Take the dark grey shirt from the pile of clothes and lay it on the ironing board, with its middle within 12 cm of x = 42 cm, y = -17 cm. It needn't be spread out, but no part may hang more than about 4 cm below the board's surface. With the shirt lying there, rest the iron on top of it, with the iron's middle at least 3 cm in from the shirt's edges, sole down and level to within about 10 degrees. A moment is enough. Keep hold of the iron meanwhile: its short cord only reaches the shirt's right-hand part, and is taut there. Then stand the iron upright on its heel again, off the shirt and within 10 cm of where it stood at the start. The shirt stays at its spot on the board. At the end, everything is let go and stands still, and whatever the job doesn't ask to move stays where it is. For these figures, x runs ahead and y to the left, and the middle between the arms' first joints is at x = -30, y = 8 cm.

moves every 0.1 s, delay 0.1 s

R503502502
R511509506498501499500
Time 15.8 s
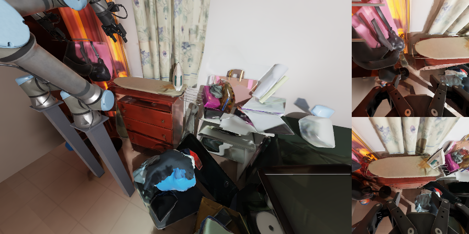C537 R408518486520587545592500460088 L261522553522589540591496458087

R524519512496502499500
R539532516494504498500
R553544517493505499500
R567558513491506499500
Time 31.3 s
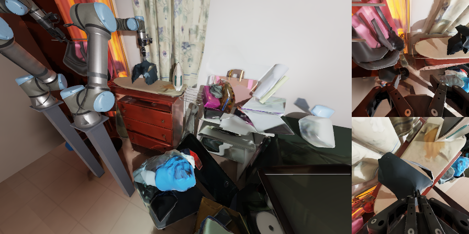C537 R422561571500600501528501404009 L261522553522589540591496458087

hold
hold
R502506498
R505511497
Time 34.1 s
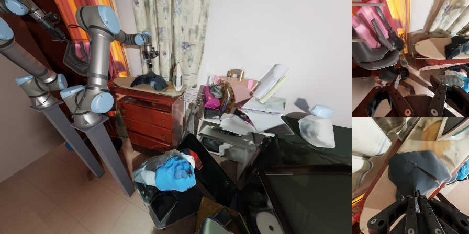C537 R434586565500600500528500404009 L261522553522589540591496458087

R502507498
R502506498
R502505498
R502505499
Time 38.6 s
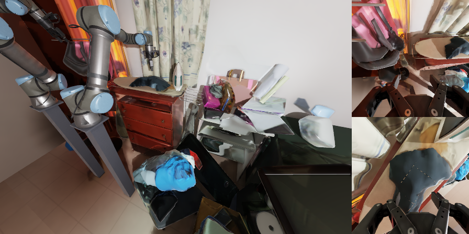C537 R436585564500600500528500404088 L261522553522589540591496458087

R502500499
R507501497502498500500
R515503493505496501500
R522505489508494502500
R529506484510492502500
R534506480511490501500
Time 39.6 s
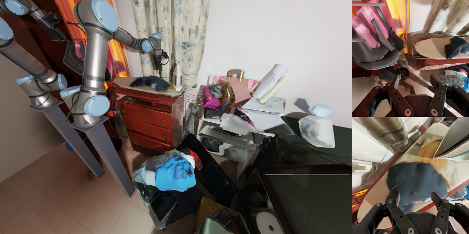C537 R459588550497596526548525416088 L261522553522589540591496458087

R544499454518484492500
R542496450518484489500
R537494446518485486500
R533492442518485483500
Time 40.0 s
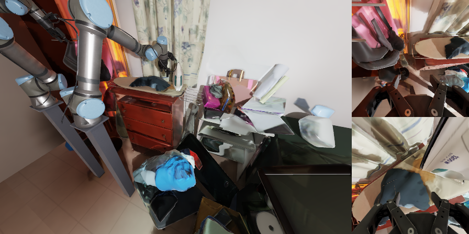C537 R475586533501588548567535435088 L261522553522589540591496458087

R528490440516485482500
R523488440515486480500
R517487441513487480500
R511488443511489479500
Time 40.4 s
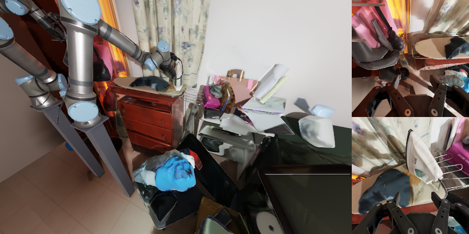C537 R485582511511575566585527455088 L261522553522589540591496458087

R507487447509490480500
R503489452508492481500
R500489458506493483500
R498492466504495486500
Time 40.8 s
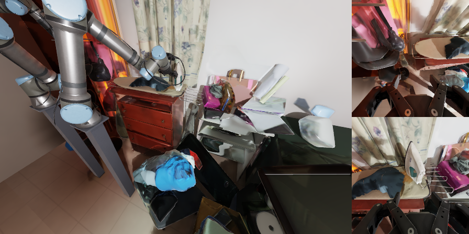C537 R487577493520563575594509468088 L261522553522589540591496458087

R497493475503496489500
R498497485502497493500
R498499494501499497500
hold
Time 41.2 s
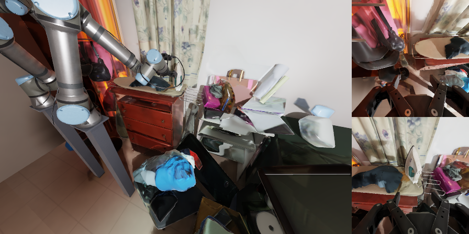C537 R486575486523558578596500472088 L261522553522589540591496458087

hold
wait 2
R503501505501499500500
R513501517505497500500
R525503533510494499500
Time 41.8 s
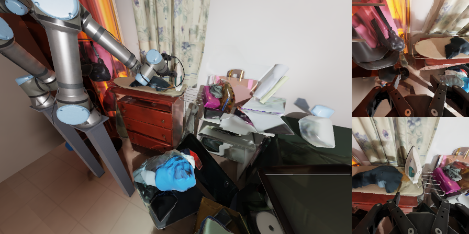C537 R487575488522557579596500472088 L261522553522589540591496458087

R534509544514491498500
R535517548516489498500
R532526545517487498500
R525533538516487498500
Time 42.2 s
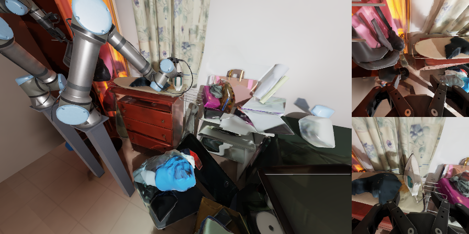C537 R499580505512540591599502486088 L261522553522589540591496458087

R517537529514487497500
R509534519511490498500
R504524510507493498500
R501512503503497500500
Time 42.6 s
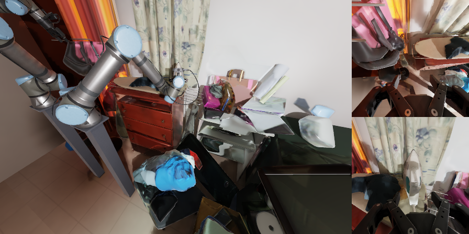C537 R504592513500525597600500500088 L261522553522589540591496458087

R500504501
hold
hold
hold
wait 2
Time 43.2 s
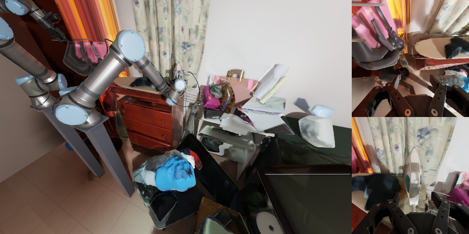C537 R504592514499524597600500501088 L261522553522589540591496458087

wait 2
R500500505502500500492
R500500510504500500492
R500500513505500500492
R500500511504500500500
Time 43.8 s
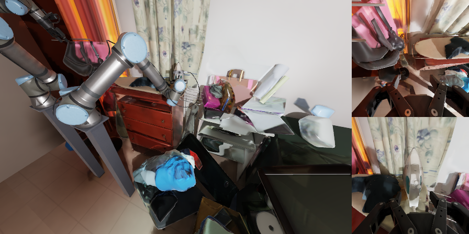C537 R504592516499521598600500501080 L261522553522589540591496458087

R500500510504500500491
R500500509503500500491
R499500509503500500491
R499499508503500500500
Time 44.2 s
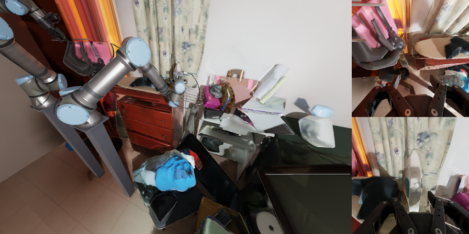C537 R504592520500517599600500500071 L261522553522589540591496458087

R500500507
R500500506502500500500
R500500504
R500500504502500500491
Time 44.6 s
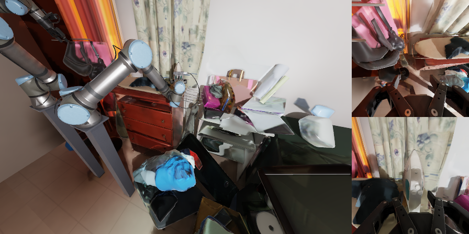C537 R504592522500514599600500500071 L261522553522589540591496458087

R500500504502500500491
R500500505502500500491
R500500504
R500500503501500500500
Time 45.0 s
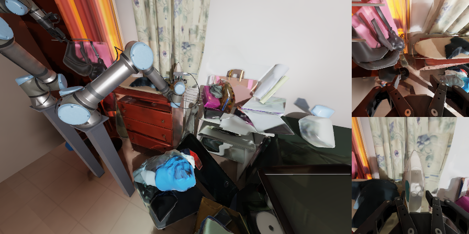C537 R504592524500512599600500500062 L261522553522589540591496458087

R500500503
R500500503502500500500
R500500503
R500501503
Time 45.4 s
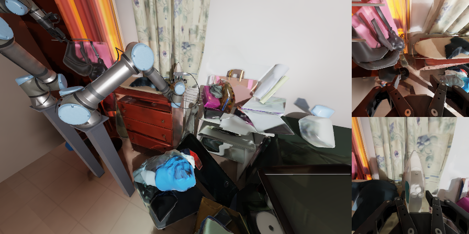C537 R504592525500510600600500500062 L261522553522589540591496458087

R499500503
R500500503501500500500
R500500503
R500500503
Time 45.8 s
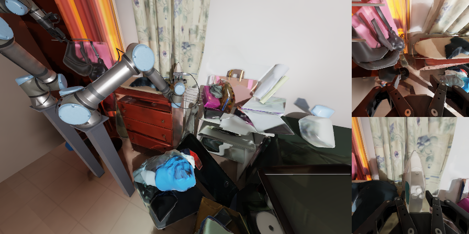C537 R504592526500509600600500500062 L261522553522589540591496458087

R500500502501500500500
R500500502
R500500502
R500500502501500500460
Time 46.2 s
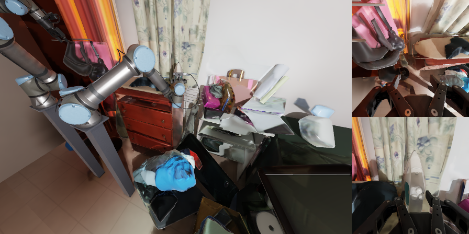C537 R504592527500508600600500500062 L261522553522589540591496458087

R500500501501500500460
R500500500500500500460
R499500500500500500460
R500500500500500500464
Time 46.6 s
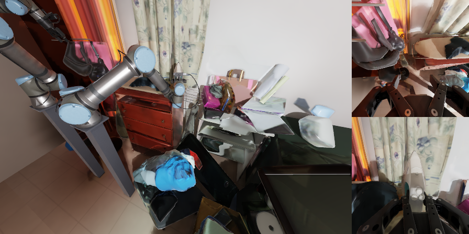C537 R504592527500507600600500500036 L261522553522589540591496458087

R500500500500500500464
R500500500500500500464
hold
hold
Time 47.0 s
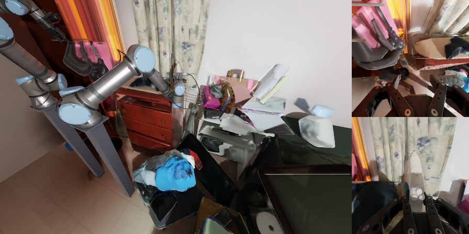C537 R504592527500507600600500500036 L261522553522589540591496458087

hold
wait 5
R500495498493500500490
R500490496486500500490
R500487496485499500490
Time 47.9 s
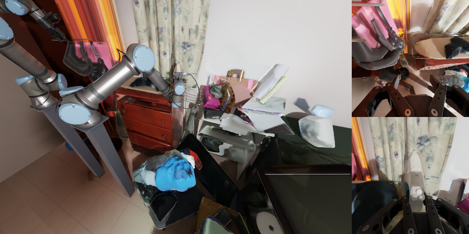C537 R504591526500515599600501500036 L261522553522589540591496458087

R500485497485499500490
R500485498482500500490
R499484500478500499490
R500485503478500499490
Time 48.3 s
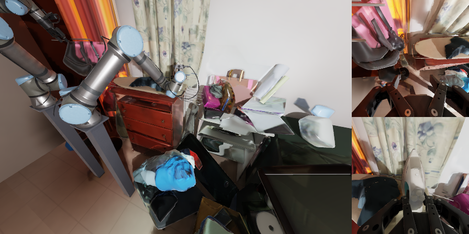C537 R504587525499538593600501500036 L261522553522589540591496458087

R500489509482500499490
R500492513486500500490
R500494516488500500490
R500496513490499500490
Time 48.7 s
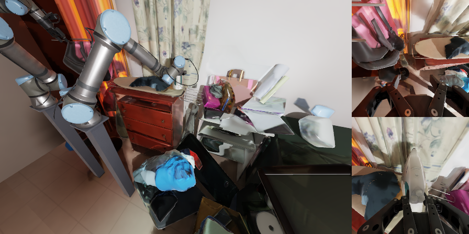C537 R504584529499556583600501500036 L261522553522589540591496458087

R500497513490500500490
R500498514490500500490
R500499516488500500490
R500500514489500500490
